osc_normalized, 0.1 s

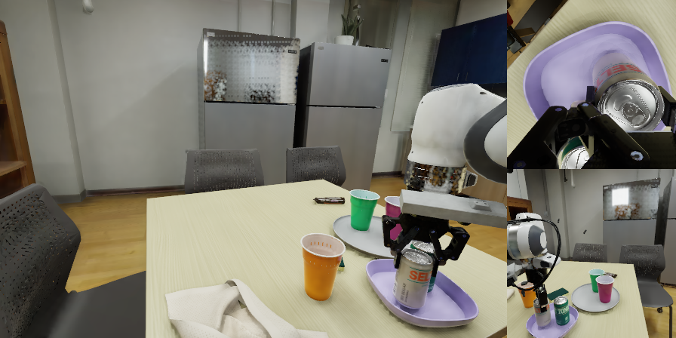R 357 -31 92, -1 0 -100, 70 71 -1, 59. Camera 94 444 403, 88 -39 -26, -40 -92 3

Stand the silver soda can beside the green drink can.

[-0.001, -0.001, -0.012, 0.000, 0.000, 0.000, 0.31]
